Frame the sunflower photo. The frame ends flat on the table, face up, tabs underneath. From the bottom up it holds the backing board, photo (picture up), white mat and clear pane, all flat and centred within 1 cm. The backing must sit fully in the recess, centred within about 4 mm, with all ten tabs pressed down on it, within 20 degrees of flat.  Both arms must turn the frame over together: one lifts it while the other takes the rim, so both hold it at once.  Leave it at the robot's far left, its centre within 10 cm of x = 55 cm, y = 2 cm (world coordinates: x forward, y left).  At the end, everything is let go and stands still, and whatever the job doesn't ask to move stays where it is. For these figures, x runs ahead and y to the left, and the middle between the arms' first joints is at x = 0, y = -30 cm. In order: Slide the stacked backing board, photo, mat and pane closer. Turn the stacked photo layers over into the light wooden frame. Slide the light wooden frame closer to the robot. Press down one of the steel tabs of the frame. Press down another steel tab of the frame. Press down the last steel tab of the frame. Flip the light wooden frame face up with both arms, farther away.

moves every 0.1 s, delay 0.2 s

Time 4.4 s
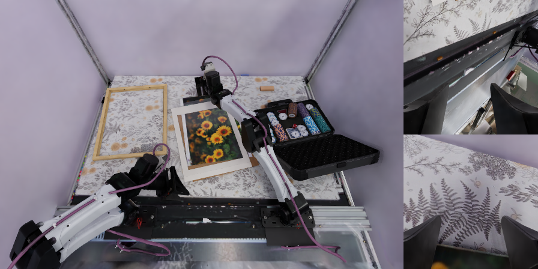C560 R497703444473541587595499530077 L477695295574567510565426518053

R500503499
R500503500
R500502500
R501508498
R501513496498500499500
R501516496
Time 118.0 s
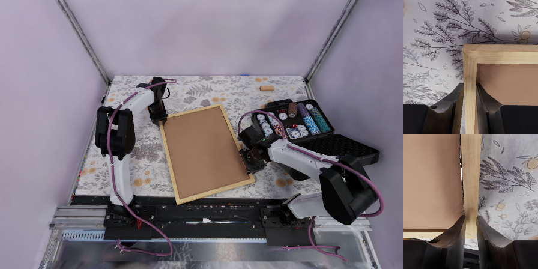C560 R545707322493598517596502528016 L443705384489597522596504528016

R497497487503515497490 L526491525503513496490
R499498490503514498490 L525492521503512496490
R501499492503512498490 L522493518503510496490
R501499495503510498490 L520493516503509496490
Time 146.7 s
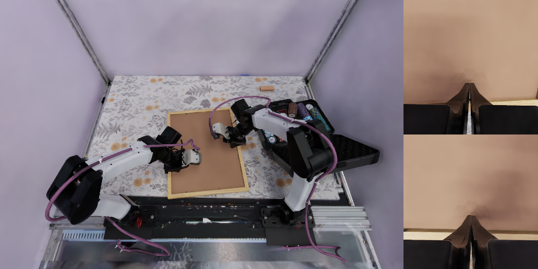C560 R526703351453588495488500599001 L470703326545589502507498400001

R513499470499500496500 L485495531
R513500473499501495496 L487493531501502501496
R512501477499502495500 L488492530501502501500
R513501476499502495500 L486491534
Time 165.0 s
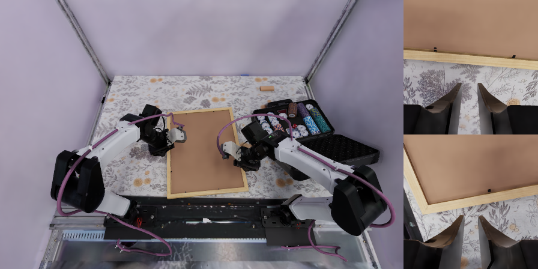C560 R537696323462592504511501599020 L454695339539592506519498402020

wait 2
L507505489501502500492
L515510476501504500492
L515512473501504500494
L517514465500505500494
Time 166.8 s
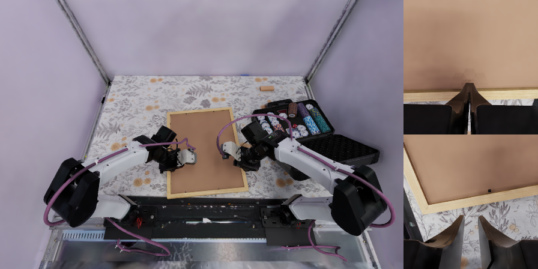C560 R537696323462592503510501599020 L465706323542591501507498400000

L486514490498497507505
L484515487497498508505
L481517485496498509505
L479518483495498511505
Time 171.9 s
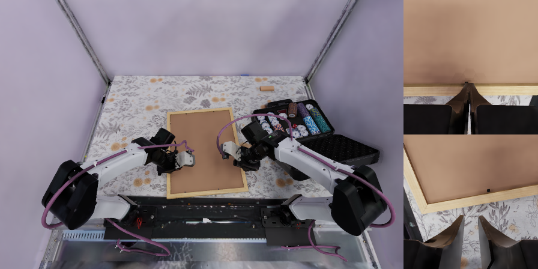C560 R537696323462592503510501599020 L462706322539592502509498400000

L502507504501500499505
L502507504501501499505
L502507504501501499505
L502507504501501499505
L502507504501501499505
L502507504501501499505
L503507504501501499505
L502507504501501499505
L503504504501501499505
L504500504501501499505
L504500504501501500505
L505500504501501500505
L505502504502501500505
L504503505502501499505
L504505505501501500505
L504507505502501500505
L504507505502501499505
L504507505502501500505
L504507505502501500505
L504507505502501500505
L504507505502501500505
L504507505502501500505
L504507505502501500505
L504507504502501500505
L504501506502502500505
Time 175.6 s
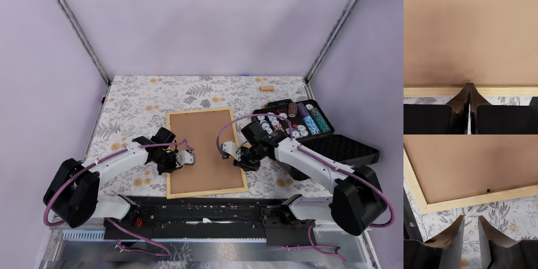C560 R537696323462592503510501599020 L462706322539592501510497401000

L504507505502502500505
L504507505502502500505
L504507505502502500505
L504506505502502500505
L504506506502502500505
L504507506502502500505
L504506506502502500505
L504507505502502500505
L504506505502502500505
L505500506502502500505
L506495506502502500505
L507493506502502500505
L508491506502502500505
L508491506502502499505
L508492506502502499505
L507496506502501500505
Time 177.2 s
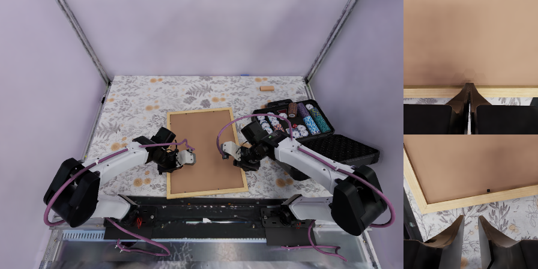C560 R537696323462592503510501599020 L463706322539592501510497401000

L506499506502501500505
L507501506502501500505
L506502506503501499505
L507503506503502499505
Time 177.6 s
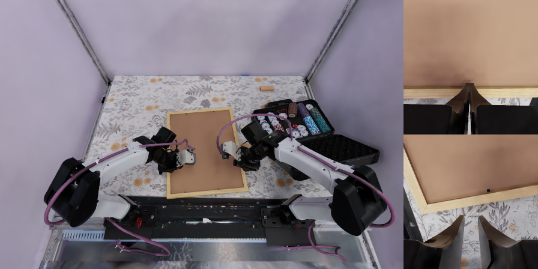C560 R537696323462592503510501599020 L463706322539592501510497401000

L506505506503502499505
L506507506503502499505
L506508506503502499505
L501512501501502502505
L495514498500502504505
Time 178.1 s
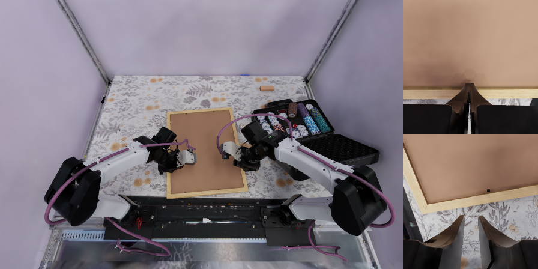C560 R537696323462592503510501599020 L463706322539592501511497401000

L490516493498501507505
L486516490496501508505
L484516487495501510505
L482518486495501511505
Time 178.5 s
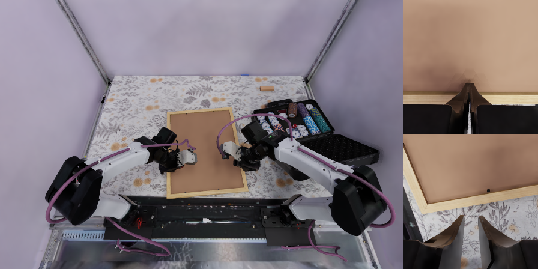C560 R537696323462592503510501599020 L464707323541591502511498401000

L480519484494501512505
L478520482493501512505
L477522480492501513505
L476522479492501513505
L476522479492501513505
L476522479492501513505
L476522479492501513505
L476522479492501513505
L476522479492501513505
L476522479492501513505
L476522479492501513505
L476522479492501513505
L488508489496501507505
L500494500500500500505
L497491498500501500505
L493489497501502502505
L494489496501503502505
L496491499502503501505
L498493503503502501505
L499494504503502500505
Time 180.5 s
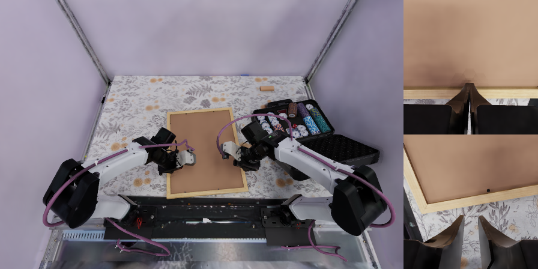C560 R537696323462592503510501599020 L463706321540592501511496401000

L500494505503502500505
L500494506504502500505
L500495506503502500505
L501496506503501500505
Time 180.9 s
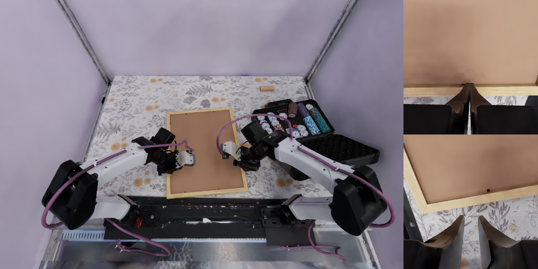C560 R537696323462592503510501599020 L463705321540592501510496401000

L501496505502500500505
L502497504502500500505
L502497503501500499505
L501499501500500499505
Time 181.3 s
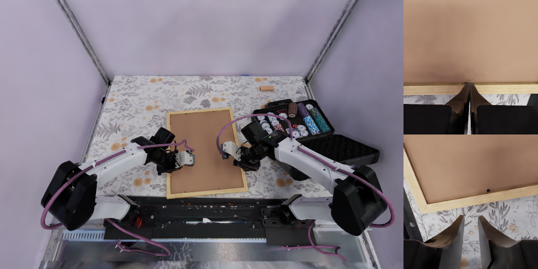C560 R537696323462592503510501599020 L462705322539592502509499400000

L501499501500500499505
L501500500500500500505
L501500500500500500505
L501500500500500500505
L496478504500500500509
L492455509500500500509
L490447515497489491514
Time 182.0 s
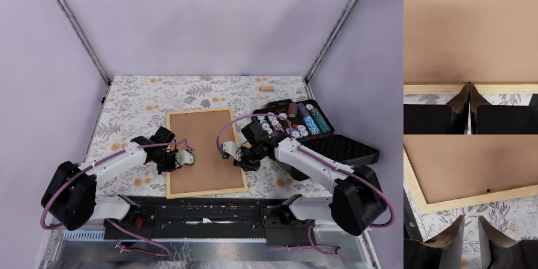C560 R537696323462592503510501599020 L462704322539592502508499400002

L489452514493479483509
L488470506486469475514
L495478504482463468509
R478500497500511501500 L502477509483459462514
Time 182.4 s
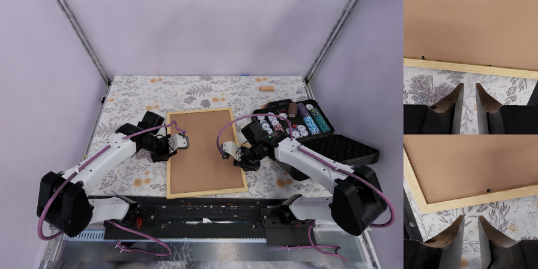C560 R537696323462592503510501599020 L459688331547588512522502403017

R456499494500522501500 L506475514484457459509
R437499493501532501508 L508476516485456457514
R431498497502541501508 L509475519485456456509
R432498503503548501509 L508473522486456456514
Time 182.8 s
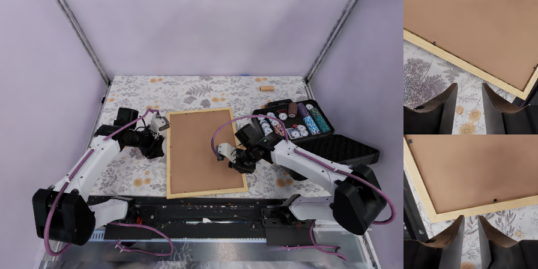C560 R527696318462592505516501599022 L454680337564570531562475426034

R432497506503551502500 L506471526488455456509
R432497506504552502506 L504469529489454456514
R433498505504552503500 L502468531489453455509
R434498504505551502507 L498466534489452456514
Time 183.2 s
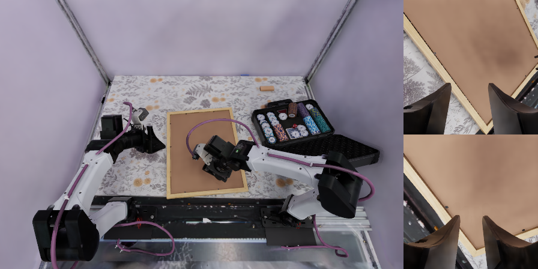C560 R507696315467593516545501589031 L454675341567552553574447458049

R438499502504551501505 L493467537489450457508
R441500501504550500507 L493476529492462468506
R445502500503550498500 L495485520496475479500
R451504499503549497506 L496494513498486488500
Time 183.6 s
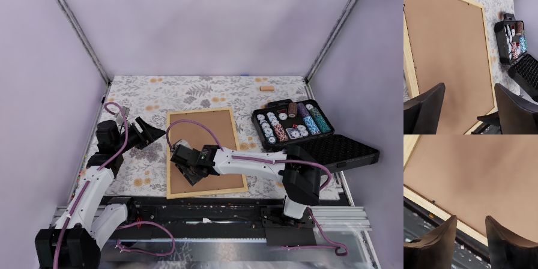C560 R482694313473592530577502564038 L453666349554536576559419495064

R454506499504549496500 L498501508499492493500
R476519501504538494500 L500504505500496496500
R496530503504528493500 L501505503501498498500
R516528506504517491500 L502505502
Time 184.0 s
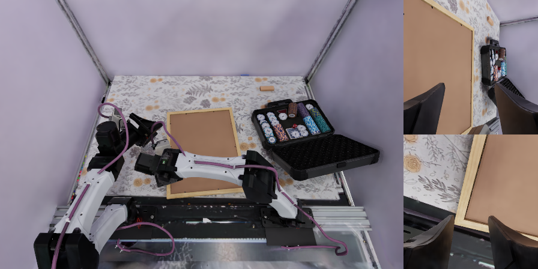C560 R458694310483591537595506529045 L452662352546531583548413506064

R517517509504511493500 L501502502
R513509510505507495500 L501500502
R511508511505506495500
R511508510505505495500
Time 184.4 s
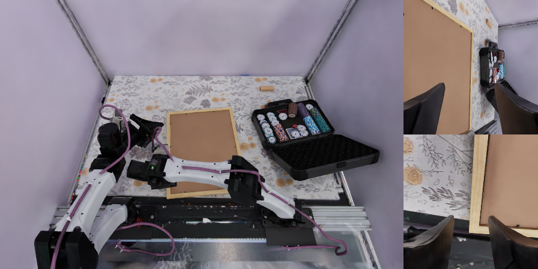C560 R457699308492592538599503515045 L452663353545530584547412506064

R512508511505504495500
R510508509504503495500 L500502499
R508507506503502496500
R506506503502501497500 L500502499
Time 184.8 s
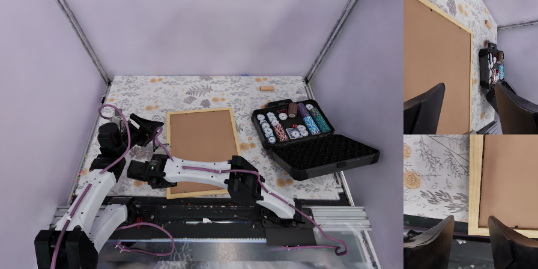C560 R458699310493591541599502512045 L452663353545529584547412506064

R504504501
R502502500
hold
hold
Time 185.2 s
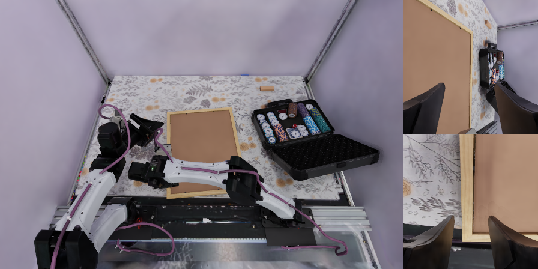C560 R460701311497590543599498511045 L452663353545529584547412506064

hold
hold
hold
hold
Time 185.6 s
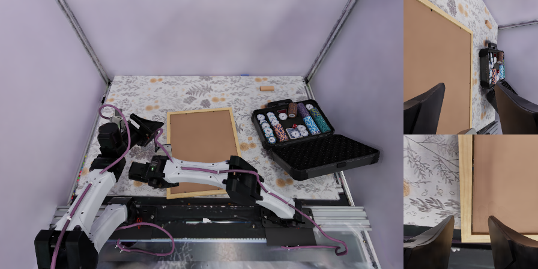C560 R460701311497590543599498511045 L452663353545529584547412505064

hold
hold
hold
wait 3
R497505502499501500495
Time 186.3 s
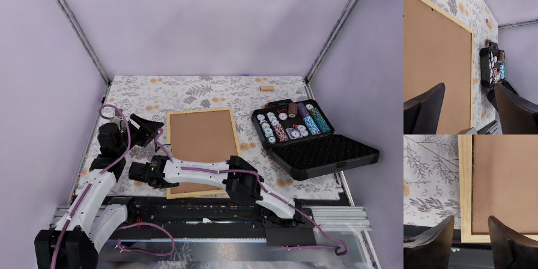C560 R460701311498590543599498511045 L452664353545530584547412506064

R495511505499502500495
R494511505
R493513504
R493511505
R492508505500502503500
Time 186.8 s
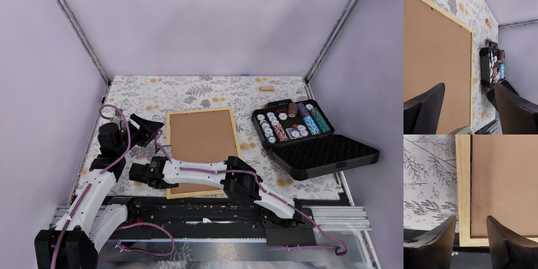C560 R460705311500590543599495511040 L452664353546530584547412506064

R493509504500501503500
R496509504
R498512503
R498513503
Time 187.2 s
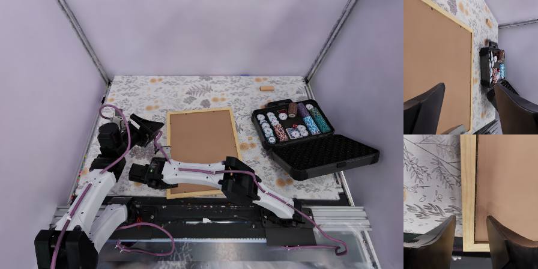C560 R459706311498590543599497511040 L452664353546530584547412506064

R499514503
R500515503
R500514503
R500515503
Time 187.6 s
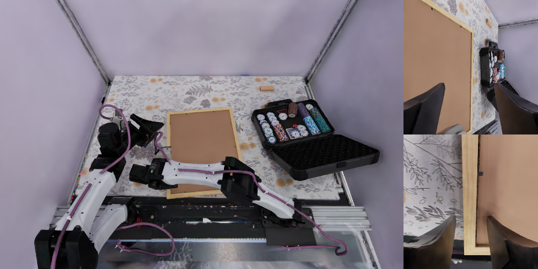C560 R459707311498590543599498511040 L452664353546530584547412506064

R500515503499501500460
R500515503499502500460
R498515502499502501474
R501514502498501499486
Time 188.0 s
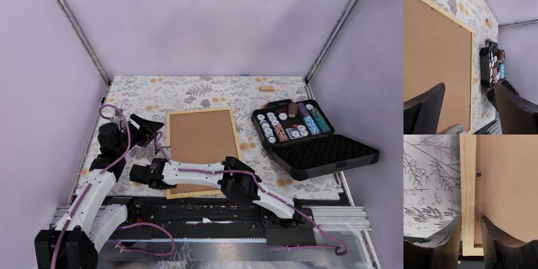C560 R459707311497590544599498511021 L452664353546530584547412506064

R502514502498502499485
R501514501498501499485
R501514501
R501514501
R501513501
R501514501
R501514501
R502514501
R501514501
R501514501
R502502501498501501490
R502491501498501502490
R503481501498501505490
R504472501498501509490
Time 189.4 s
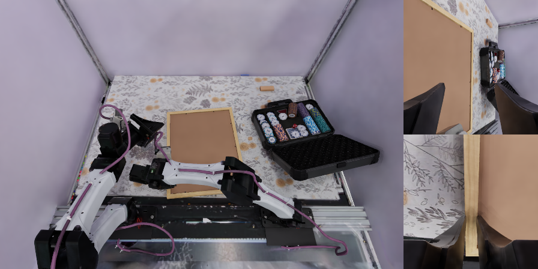C560 R458707311497590544599499510015 L452664353546530584547412506064

R506455502497501515490
R506438503497501520490
R505420506497502527490
R499427509499503525490
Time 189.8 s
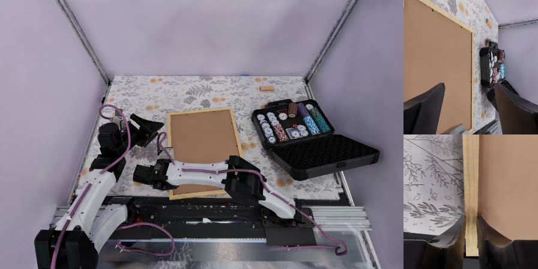C560 R462705310493591542599502512016 L452664353546530584547412506064

R501425509499503526490
R505432509499503525490
R511434506499502525490
R513433507499502525490
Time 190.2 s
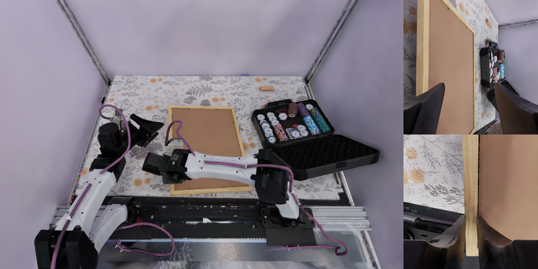C560 R465690311478589540598519510016 L452664353546530584547412506064

R511433509499502525490
R503449508500502520490
R498464507500502514490
R494477505501501510490
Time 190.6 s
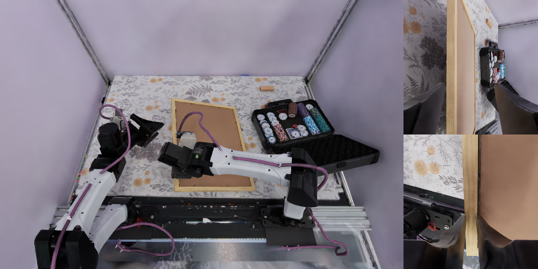C560 R471675312463585538593537509016 L452664353546530584547412506064

R492480504501501509490
R492480504501501509490
R493479505501501509490
R493479504501501509490
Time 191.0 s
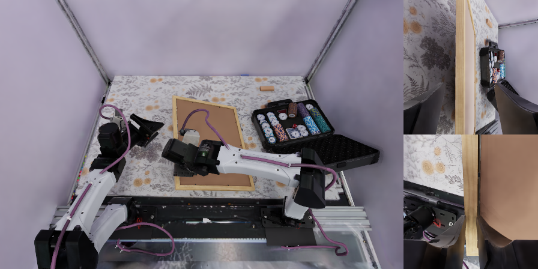C560 R471675312462584538592538509016 L452664353546530584547412506064

R493480504501501508490
R493484502501500506490
R494490500501500504490
R494494499
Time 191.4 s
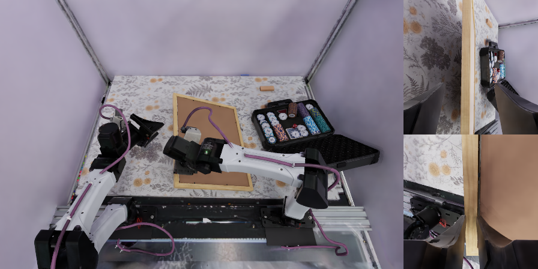C560 R471671313459582539591542507016 L452664353546530584547412506064

R494495498
R494495499
R495495499
R496495500
R497496500
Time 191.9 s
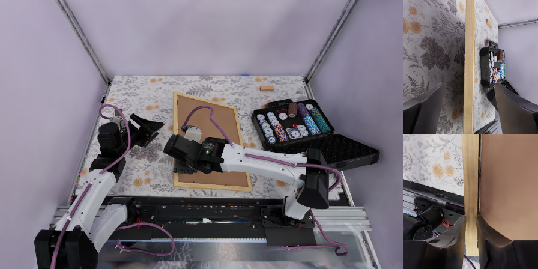C560 R471671313458582539590543507015 L452664353546530584547412506064

R497496500
R498497500
R498498500
hold
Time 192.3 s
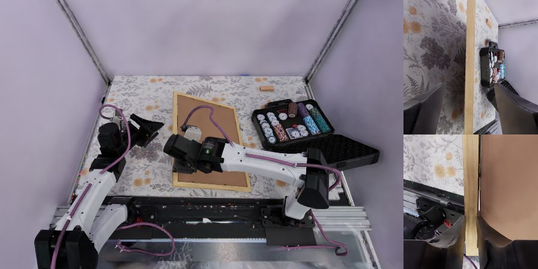C560 R470670314457581539589544506015 L452664353546530584547412506064

hold
hold
L512506500500500499492
L523512499500501499492
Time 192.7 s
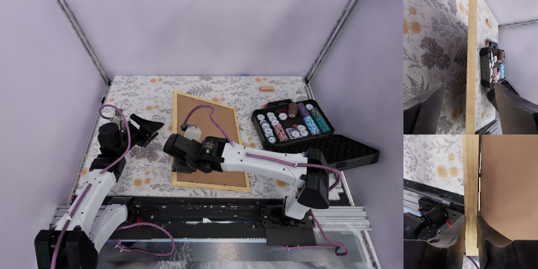C560 R470669314457581540589545506015 L452664353546530584547412506064

L530516500500500500486
L527513502501498500491
L519506507503496500494
L509499509504495499500
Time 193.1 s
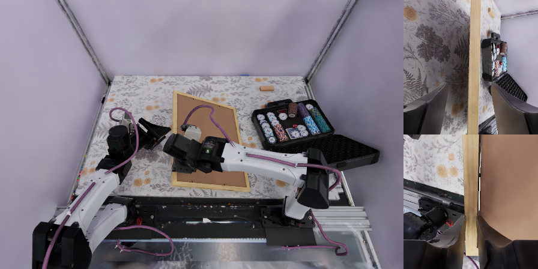C560 R470669314457581540589545506015 L460669351550533580548412506052

L506498509504495499492
L506498507503495499492
L509499504503497499494
L508500504502497499500
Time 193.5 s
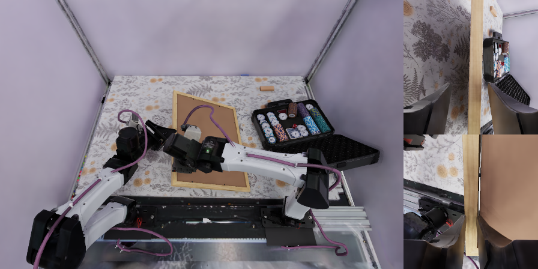C560 R470669314457581540589545506015 L465672352549532581548412506042

L506500504502497499500
L506500504502497499500
L507500504503497499500
L506499503502497499500
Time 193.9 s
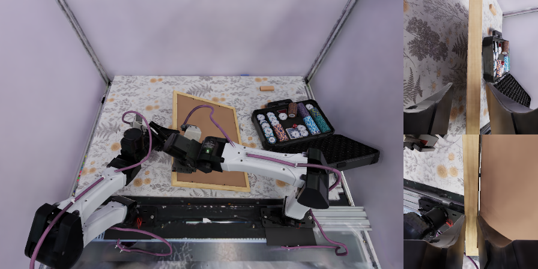C560 R470669314457581540589545506015 L468673351549532581548412506042

L503498504502497499460
L501495504503497499460
L500495504503498499474
L498498504502497500486
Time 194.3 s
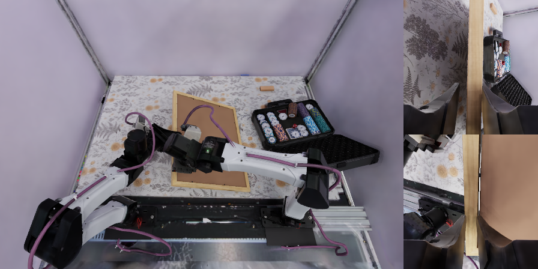C560 R470669314457581540589545506015 L470674351549532581547412506021

L498498504501497500486
L498498504501497500486
L498498504501497500490
L498498504
L498499503
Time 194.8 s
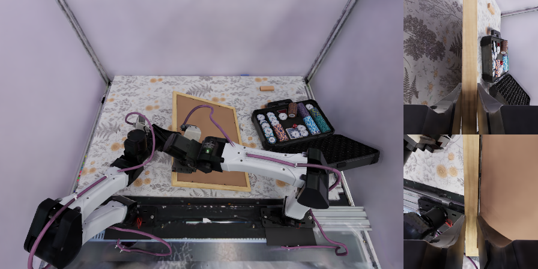C560 R470669314457581540589545507015 L470673351549531581547412505016

L498499503
L498499502
L498499502
L498499502
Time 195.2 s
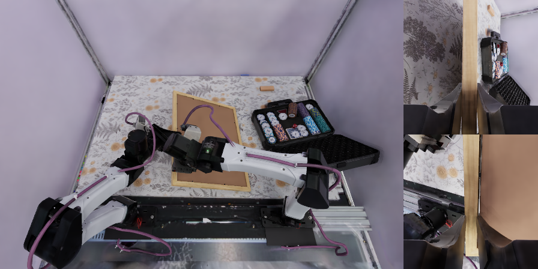C560 R470669314457581540589545507015 L470673352549531582547412505016

L498499502
L498499501
L498499502
L498499501
L499499501
R507492500499499504490 L505490501500500504490
R513483501499499507490 L510481502500500508490
R524469501498499514490 L519467503500499514490
R533458500498499519490 L528457502499501518490
